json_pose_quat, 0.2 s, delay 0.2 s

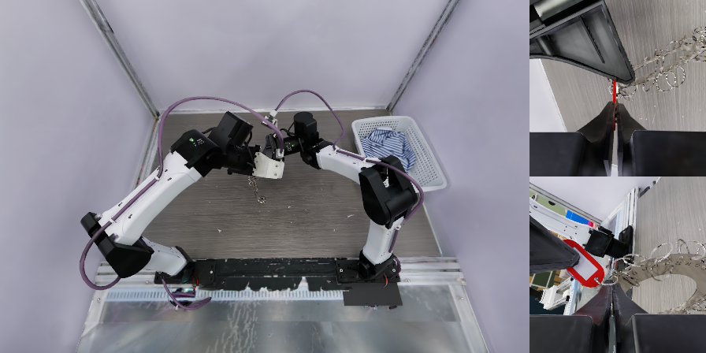R 287 57 221, -25 97 -6, 56 9 -82, 2. L 271 76 266, 35 -46 -82, -86 18 -47, 3. Camera -112 15 856, 49 2 -87, 0 -100 -3
{"right": {"position": [0.287, 0.057, 0.221], "rotation": [0.674, -0.662, -0.305, -0.119], "gripper": 0.002}, "left": {"position": [0.271, 0.076, 0.266], "rotation": [0.006, -0.564, 0.769, -0.302], "gripper": 0.003}}

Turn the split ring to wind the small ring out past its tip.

{"right": {"position": [0.285, 0.056, 0.220], "rotation": [0.677, -0.659, -0.309, -0.110], "gripper": 0.000}, "left": {"position": [0.263, 0.075, 0.265], "rotation": [0.001, -0.558, 0.778, -0.289], "gripper": 0.000}}
